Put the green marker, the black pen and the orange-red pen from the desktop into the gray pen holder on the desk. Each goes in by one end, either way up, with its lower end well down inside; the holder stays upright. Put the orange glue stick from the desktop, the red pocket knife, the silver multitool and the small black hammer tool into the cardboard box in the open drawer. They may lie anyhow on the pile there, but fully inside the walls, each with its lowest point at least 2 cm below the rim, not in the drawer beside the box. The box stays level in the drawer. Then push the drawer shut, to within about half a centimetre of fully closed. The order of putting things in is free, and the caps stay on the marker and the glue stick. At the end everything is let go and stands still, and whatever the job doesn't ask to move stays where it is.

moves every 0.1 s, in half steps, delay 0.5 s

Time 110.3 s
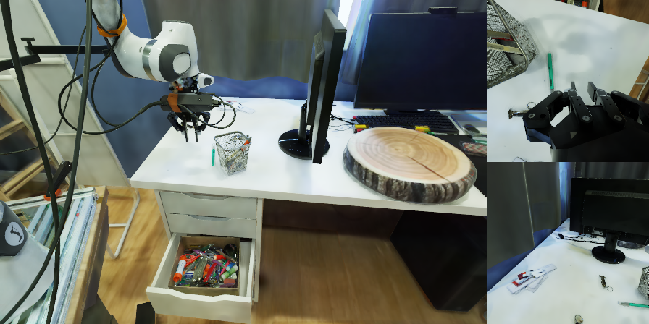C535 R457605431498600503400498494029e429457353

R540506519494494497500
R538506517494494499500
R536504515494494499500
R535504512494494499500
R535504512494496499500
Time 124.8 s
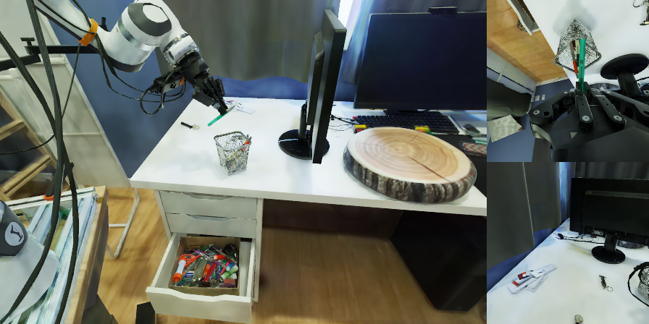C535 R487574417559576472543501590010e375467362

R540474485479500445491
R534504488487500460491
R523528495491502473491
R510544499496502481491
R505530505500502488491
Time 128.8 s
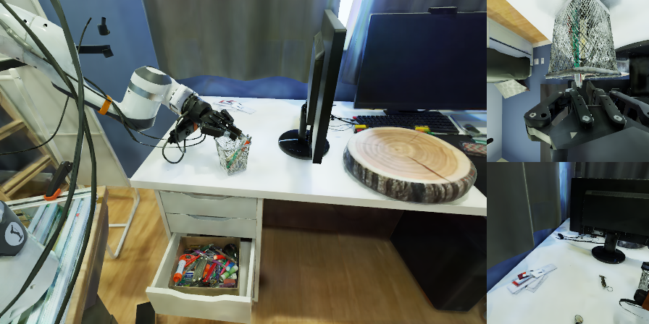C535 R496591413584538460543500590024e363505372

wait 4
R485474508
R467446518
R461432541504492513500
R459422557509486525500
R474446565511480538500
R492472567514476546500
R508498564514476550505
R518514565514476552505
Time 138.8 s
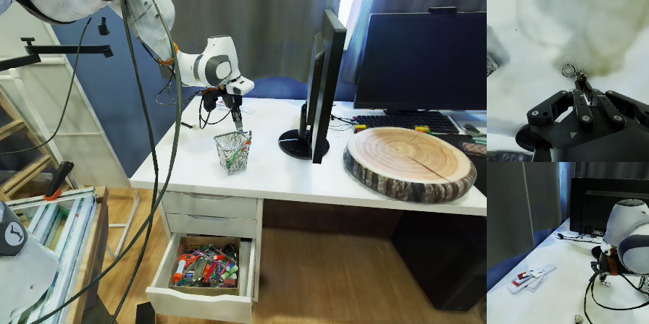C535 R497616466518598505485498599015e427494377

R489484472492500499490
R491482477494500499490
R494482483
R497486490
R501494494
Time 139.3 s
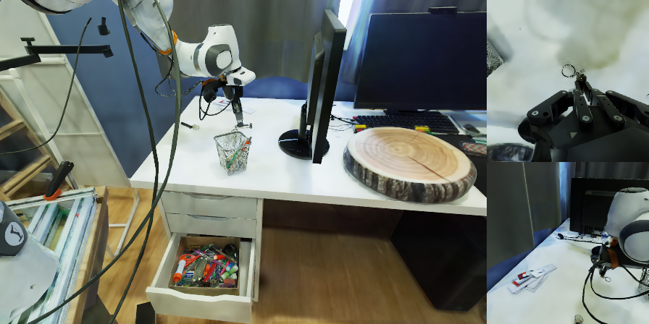C535 R497610467517598505486497599015e427490376

hold
R504506500
R504506502
R503504506
R503504506
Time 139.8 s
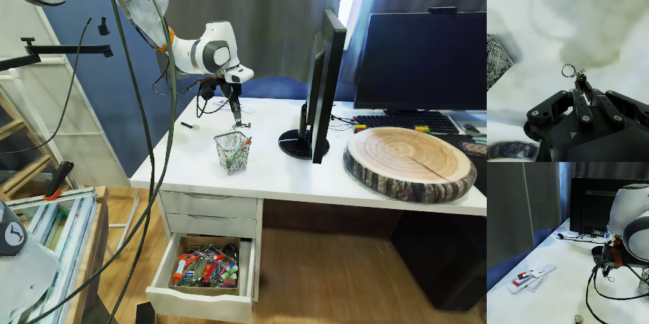C535 R495607464517599502486500599015e425487375

R503504506
R503504506
R503504506
R503504506
R503504506
R503504506
R503504506
R503502506
R503502506
R501500504
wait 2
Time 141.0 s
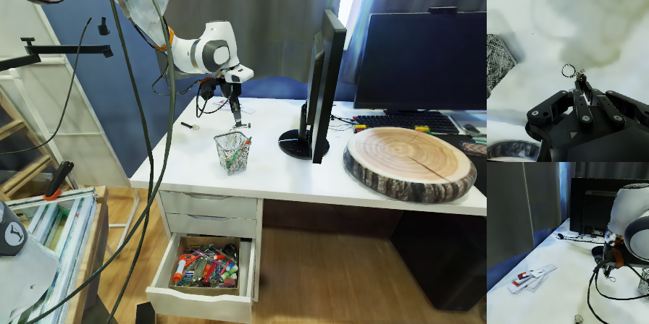C535 R495607463517599502486501599015e425486375

hold
hold
R481496477
R461492457
R458492452
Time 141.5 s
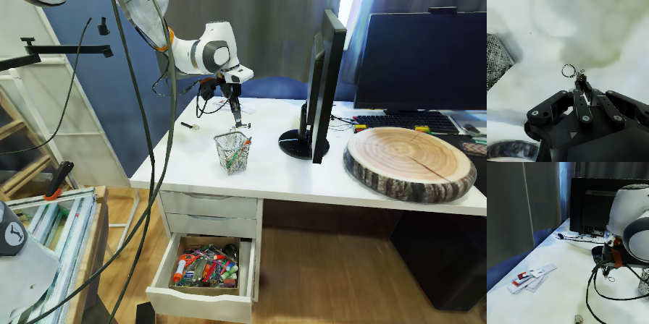C535 R495608464517598502486500599015e425487376

R438484436498496502490
R427474424498492502490
R416468411498490502490
R430470419498490502490
R426468412498484502490
R427468408498480502490
R422468399498474502490
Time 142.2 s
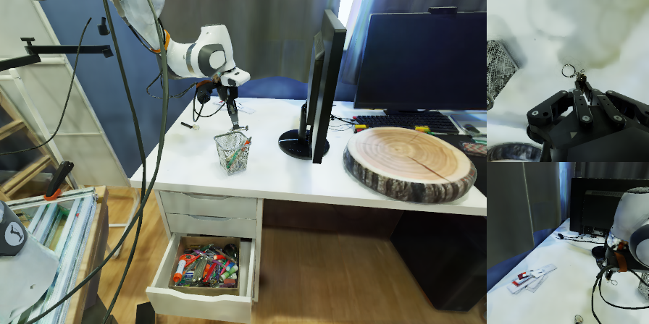C535 R492609460518598503485500599014e423484375

R434472413498478502490
R433470409500476502490
R431470405500472502490
R426468396500466504490
R437472411500472504490
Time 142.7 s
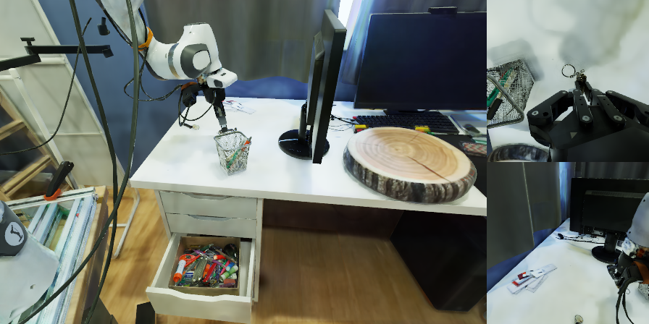C535 R481607451518598504479500598014e417473370

R437470407500470504490
R440470404500468504490
R437470393500464504490
R445472410500472504490
R456472404500470504490
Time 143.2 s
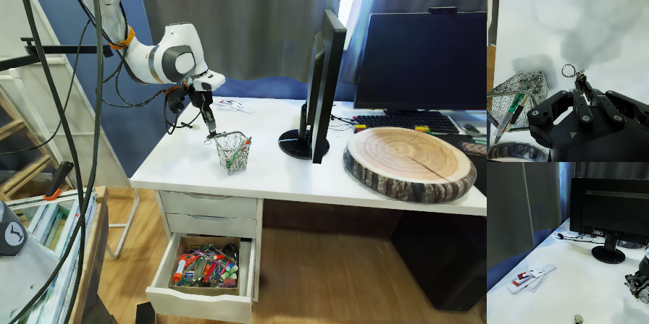C535 R472605439518598506466501594014e414463364

R466472399501468504490
R472474386501464504490
R478476402501472504490
R494476403501472504490
R506478404502468502490
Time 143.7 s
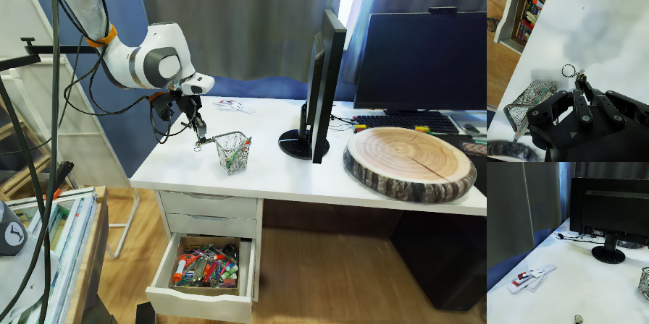C535 R465603426517598508451502587014e413455356

R517480397502464502490
R515482413502472502490
R517490413502470502490
R519498416502468500490
R522508408502464500490
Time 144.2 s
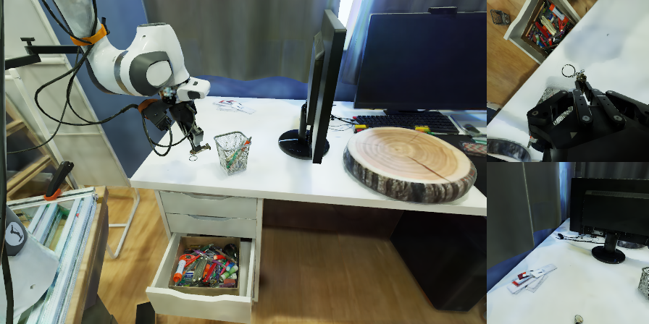C535 R463602411514598510438501578014e417449349

R518506422500472500490
R518518424500472500490
R517530428500468500490
R519546426502464500490
R514542437500472500490
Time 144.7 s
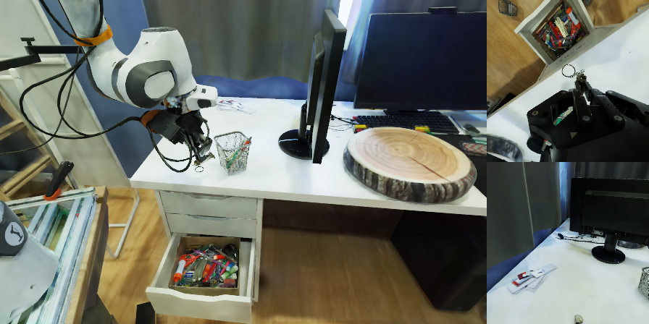C535 R469603398512599513425500566014e425447341

R515556441500472500490
R510564451500470500490
R510576453502464500490
R508562465502472500490
R512572467502472500490
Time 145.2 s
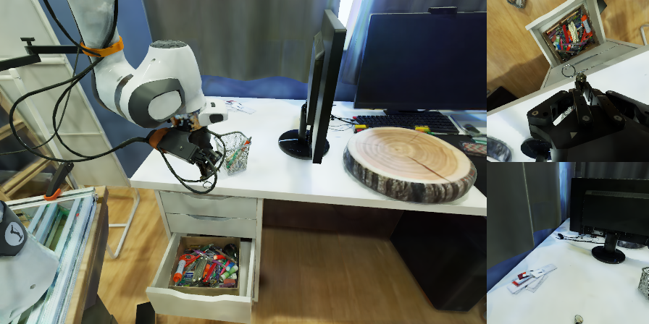C535 R474608385509599514415500553014e436449336

R513578473500470500490
R514588471500466498490
R513574475500472498490
R513580473500472498490
R513584475500470498490
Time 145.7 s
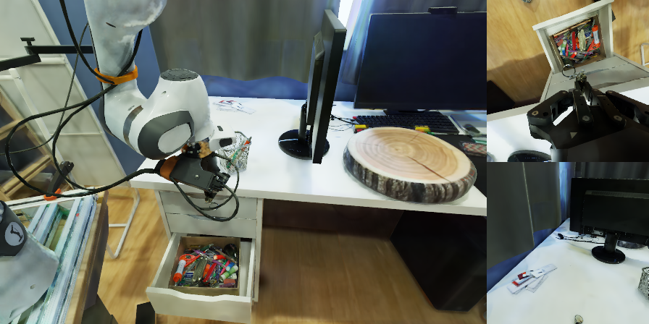C535 R477619376506599516408500538014e449457336

R515592474500468498490
R515576478500474498490
R515582480500478498490
R512586483500478498490
R512594483500478496490
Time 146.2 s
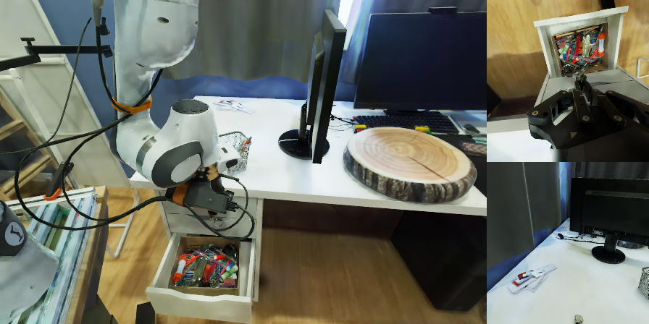C535 R478633373503599517403499523014e460469338

R510578485500482496490
R508582485500486496490
R508586487500488496490
R509594489500488496490
R509578491500488496490
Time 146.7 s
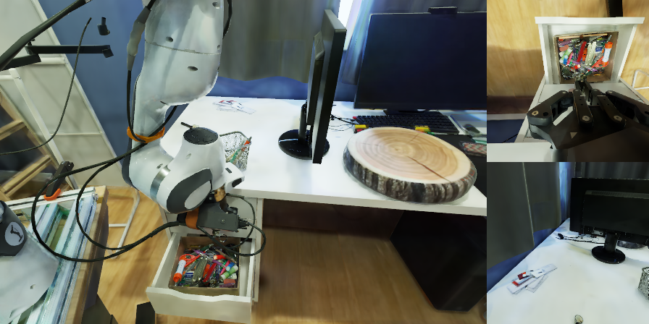C535 R480647370500599517401499510014e467483341

R507582491500490496490
R507588493499492496490
R507596493499494496490
R507578493499494496490e504578500
R507580493500494496490e502580498
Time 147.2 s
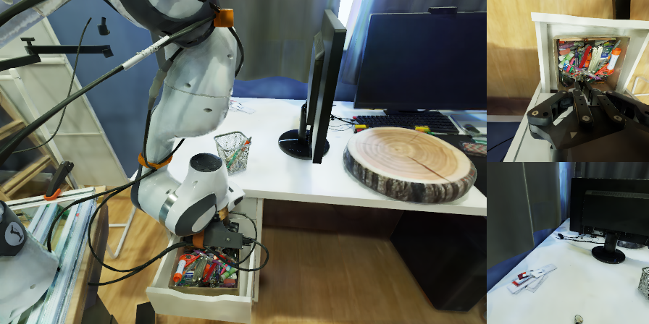C535 R480662369499598518400498505014e472498343

R509576493500494496490
R508572497
R506566497
R507548495
R505540495
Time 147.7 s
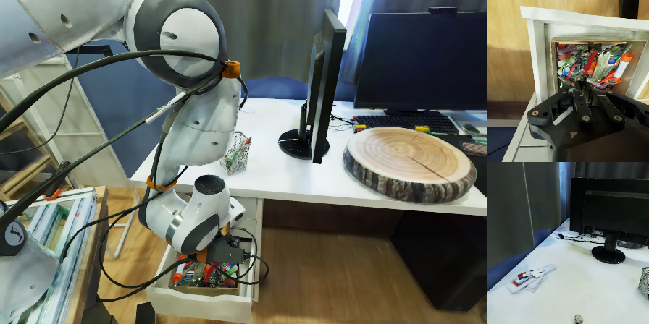C535 R480677369499598517400498503014e473513344

R505532495
R505528495
R503526494
R503524492
R501522492
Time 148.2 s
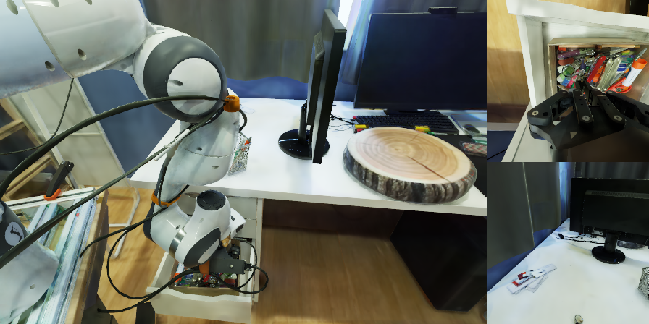C535 R480688369499598517400499503014e473524343

R501522492
R501522492
R499516492498496500514
R499510492498496500514
R499504492498496500514
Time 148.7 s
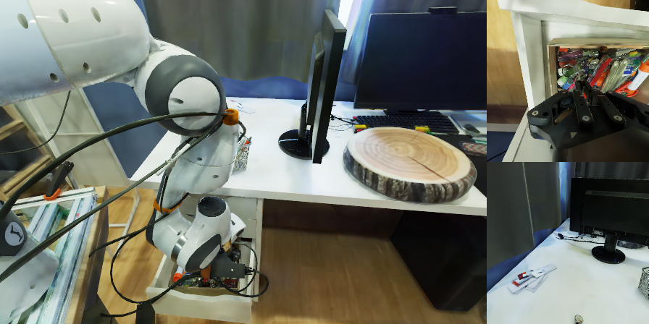C535 R481693369500598518400499503014e472529343

R499502492498496500505
R499502490
R497502490
R497502490
R497500492
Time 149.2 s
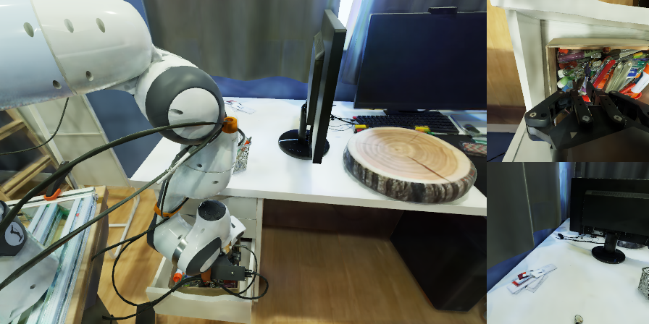C535 R481696369500598518400500503026e472532343

R497500494
R497498496
R496498498
R496498498
R498496498
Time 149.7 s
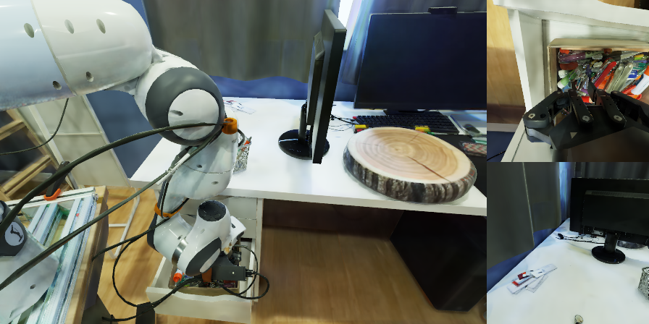C535 R481696369501598518400500501028e472532343

hold
hold
hold
R502496500
R502496500
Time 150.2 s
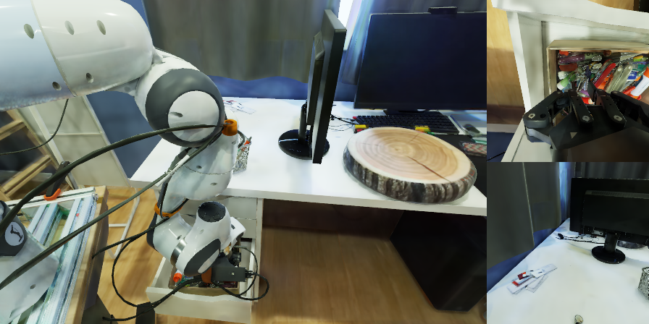C535 R481697368500598518400500501028e472532342

R502496500
hold
hold
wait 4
R500470500
R500438500
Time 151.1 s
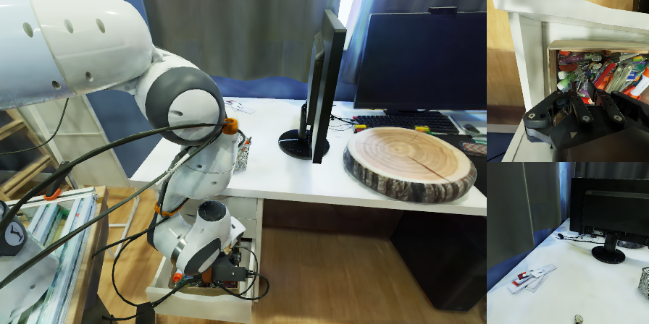C535 R481696368500599517400500501028e472531342

R507406477500504500500
R514382455500506502500
R521402426500508504488
R526428406500510504488
R525458396499510506492
R523480394499510506493
R525492398499510506493
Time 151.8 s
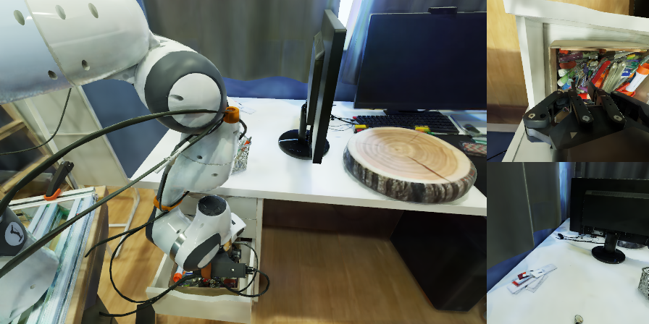C535 R481690368499599517400499502028e474526341

R528496403499510506493
R520498434500506504500
R524504437500506504491
R524510437500506504492
R527516429500506504493
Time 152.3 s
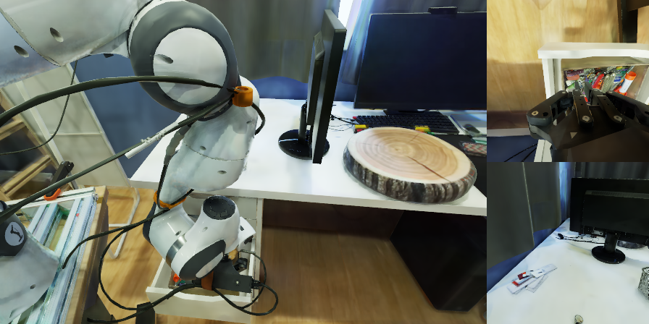C535 R486679351498599516401496510012e480514329

R530544439
R528570455502504500500
R523582477
R516580516
R514570546
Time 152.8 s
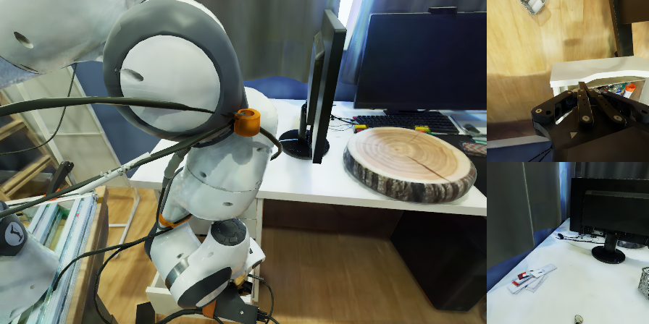C535 R489679336495599515402492517000e484514315

R513552556
R516538550
R515528540
R516522534500500496500
R515522540502500496500
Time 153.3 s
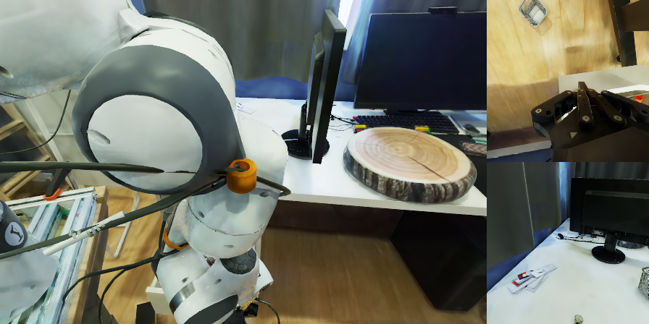C535 R492686328493599514403490521000e485519305

R514520548507502495500
R517520571509500491500
R519520591513500490500
R522522612518500488500
R524522628520500484500
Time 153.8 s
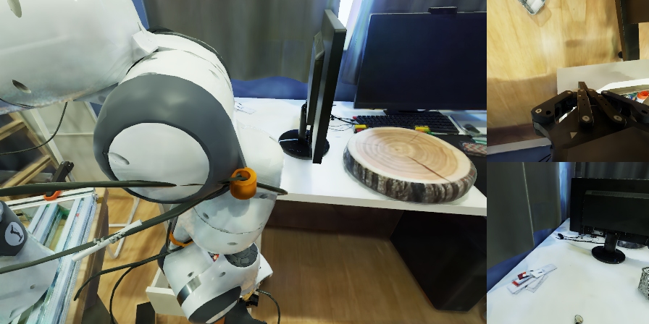C535 R493690335493598516402490518000e484523308

R525522638522500483500
R526522642524500483500
R527522640524502483500
R527522636524502483500
R526522630524504483500
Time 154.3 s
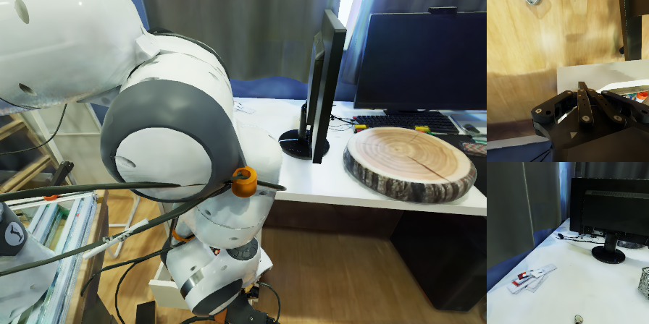C535 R493690342494598519402491516000e484525310

R526522628524504485500
R525522622522504485500
R524522612522504487500
R522522598518504486500
R520520583518504488500
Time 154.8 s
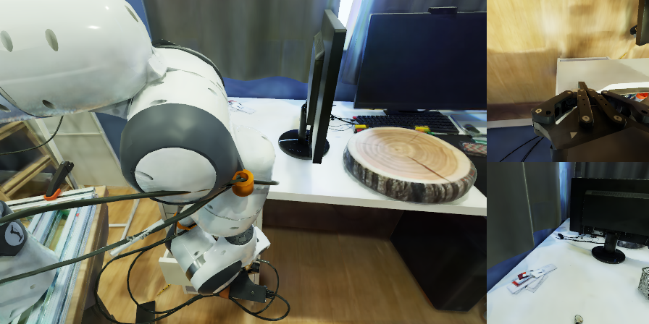C535 R496690363499595530401495512000e483530315

R518520569514502488500e480556518
R513520556511502489500
R512518548511502489500
R509518541511502491500
R508518535509502491500
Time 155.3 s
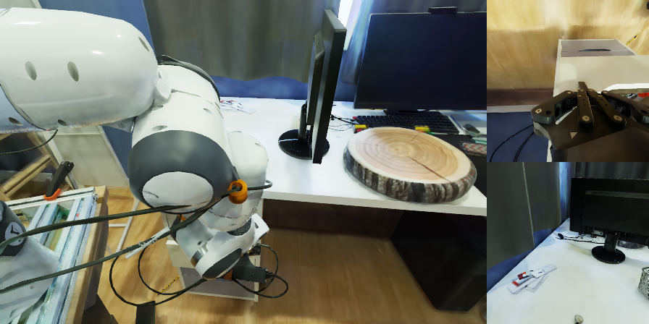C535 R498690380503592539401498512000e481536318

R508518533509504491500
R508516533509504493500
R508516531507504493500
R506514531507502493500
R506514529507502493500
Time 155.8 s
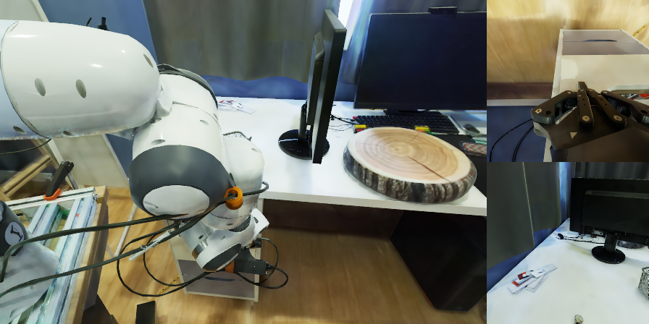C535 R500691387505590543401500511000e479539319

R506514529505502493500
R507514527505502493500
R505514525505502493500
R505514523505502493500
R505514523505502495500
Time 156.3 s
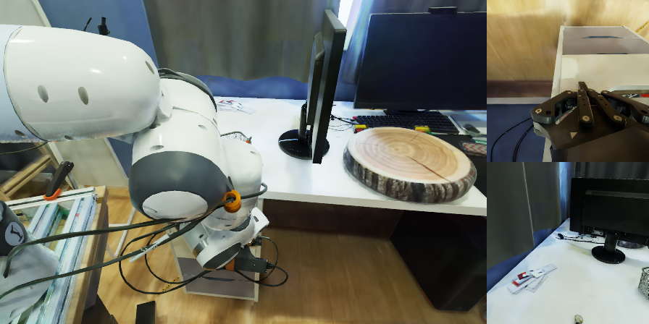C535 R500691389505590544401500511000e479541319

R505514521505502495500
R505514521505502495500
R503514521503502494500
R502512516503502494500
R500510516503502494500
R500506516
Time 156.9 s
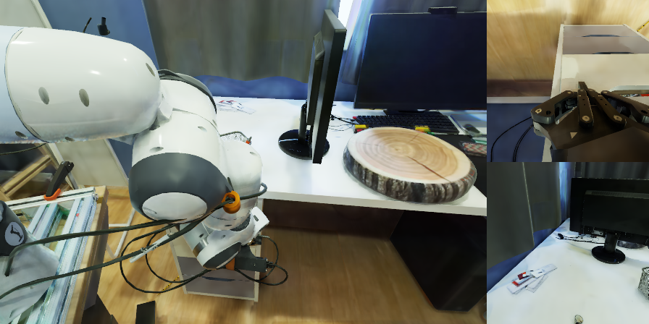C535 R500691390505589545401500511000e479541319

R500502516
R500500516
R500500516
R498500516
R496494485502498496514
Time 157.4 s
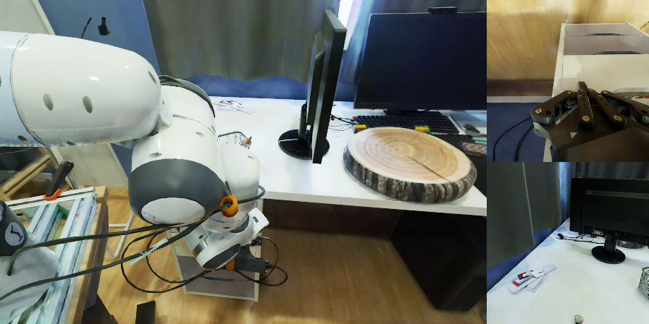C535 R501693390507589545401501513000e478543320

R491490457502498496511
R488488448502498498508
R480460415500498500540
R476432388500498502540
R474410384498496504540
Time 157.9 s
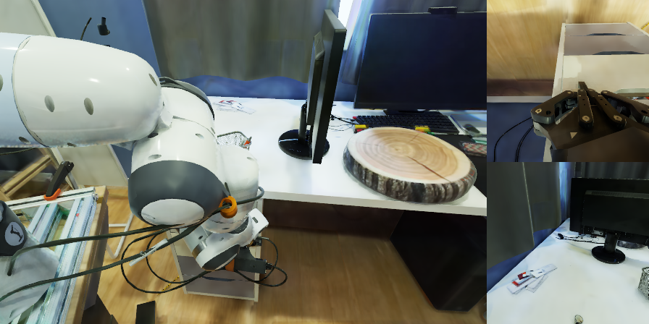C535 R501693390508589546401502513002e478544320

R474396390495496505540
R474414418495496505540
R473436442495494505540
R470458462495494505540
R471474470497494506533
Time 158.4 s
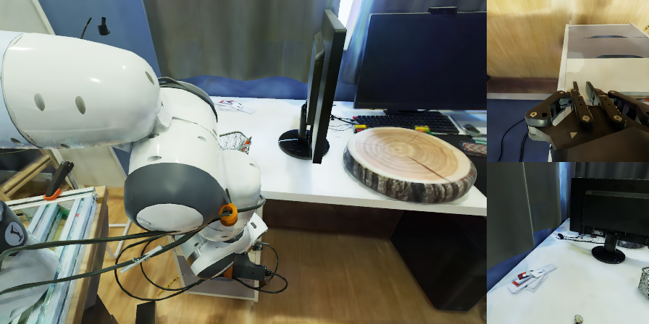C535 R502690383511587548401505515025e479541316

R475484471498496504524
R479486471498496504515
R485488472498498504506
R492488481
R499490490
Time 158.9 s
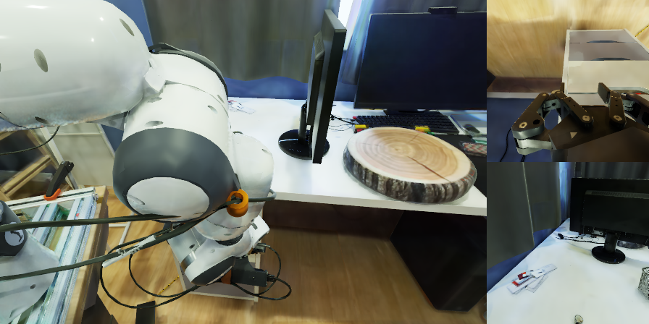C535 R501680375511588547401504514069e483530310

R500494498
hold
R499504506
R500506504
R500506504
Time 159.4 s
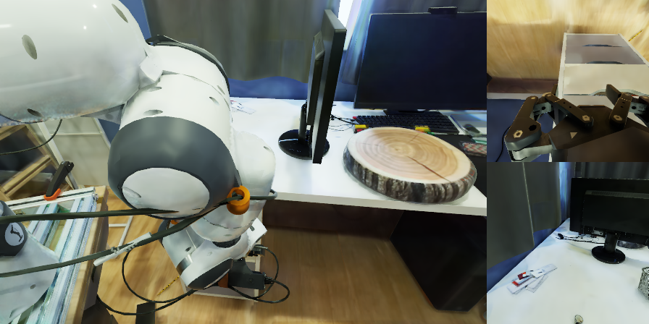C535 R498678371509588546401504512088e484528309

R500506504
R500506504
R500506504
R500506504
R502506502
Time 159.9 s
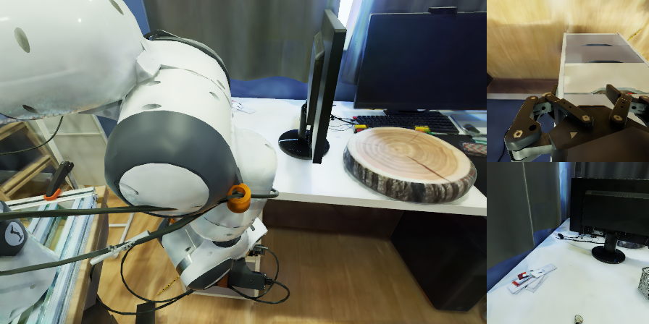C535 R498677371508588546401503513088e484527309

R502506502
R504506500
R504506500
R504504500
hold
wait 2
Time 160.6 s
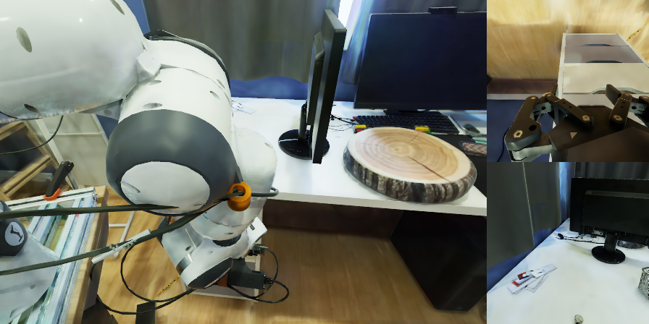C535 R498677371508588546401502512088e484527309

hold
hold
hold
hold
hold
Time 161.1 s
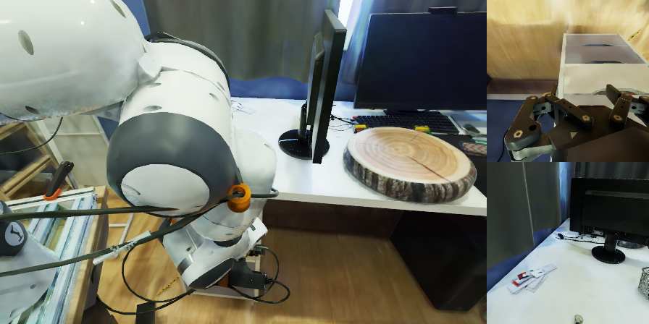C535 R498678371508588546401503512088e484527309

hold
hold
hold
hold
hold
